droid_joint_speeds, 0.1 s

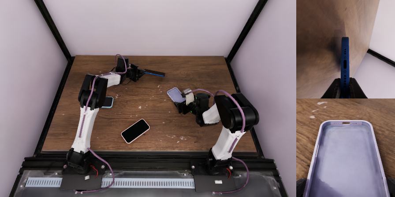R joints 8 105 25 48 -20 -12, 376 -195 17, 74 44 -51, 52 -86 1, 75. L joints -16 145 103 11 37 -91, 581 31 41, 49 -76 -43, 51 -15 85, 8. Camera -148 4 845, 54 0 -84, 1 -100 1

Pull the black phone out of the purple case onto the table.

[0.00, 0.00, 0.00, 0.00, 0.00, -0.01, 0.19, 0.00, -0.01, -0.01, 0.00, 0.00, -0.01, 1.00]
